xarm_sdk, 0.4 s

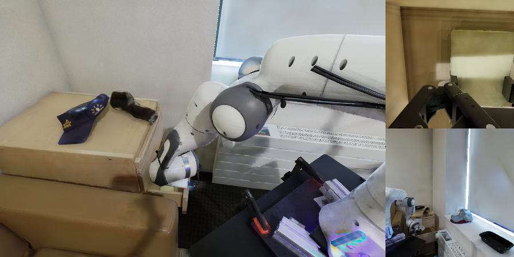R 557 182 -333, 8 11 -99, 59 80 14, 57. Camera 61 409 485, 63 -45 -63, -53 -84 6
arm.set_servo_cartesian([557.4, 182.4, -333.2, 172.1, 0.2, 143.7])
arm.set_gripper_position(547)

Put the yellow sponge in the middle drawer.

arm.set_servo_cartesian([556.9, 181.6, -333.3, 171.7, -0.3, 143.6])
arm.set_gripper_position(741)
